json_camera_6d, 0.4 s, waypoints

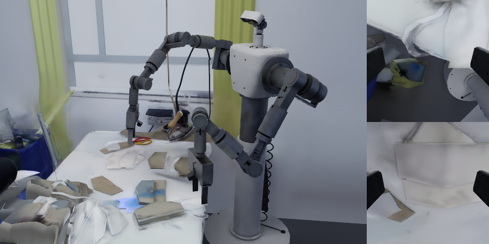R -278 87 1970, -10 94 33, -1 33 -94, 94. L 66 292 1486, 1 94 34, -31 -32 89, 94. Camera 872, 0 -94 -34
{"right": {"position": [-0.278, 0.087, 1.970], "rotation": [0.995, 0.095, 0.024, -0.009, 0.332, -0.943], "gripper": 0.094}, "left": {"position": [0.066, 0.292, 1.486], "rotation": [-0.950, 0.115, -0.292, -0.313, -0.319, 0.895], "gripper": 0.094}}

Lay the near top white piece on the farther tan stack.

{"right": {"position": [-0.278, 0.092, 1.994], "rotation": [0.995, 0.101, 0.024, -0.012, 0.335, -0.942], "gripper": 0.074}, "left": {"position": [0.067, 0.294, 1.487], "rotation": [-0.950, 0.117, -0.291, -0.313, -0.319, 0.895], "gripper": 0.094}}
